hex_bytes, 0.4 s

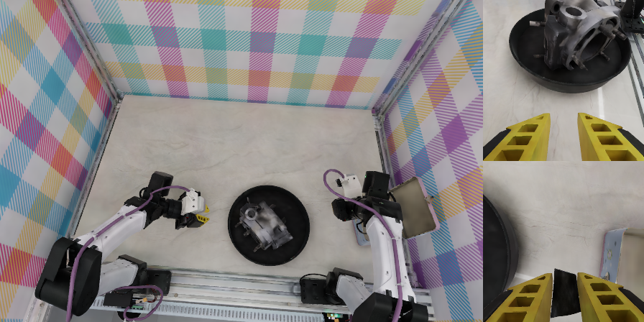R 329 871 318, -9 91 40, 98 0 21, 21. L -102 901 296, 84 54 2, 6 -6 -100, 23. Camera 1000, 1 88 48, 100 -1 0

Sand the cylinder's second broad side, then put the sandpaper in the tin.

73CA1985E7977C08E7D408086FA6AC87B95E7F0BE1
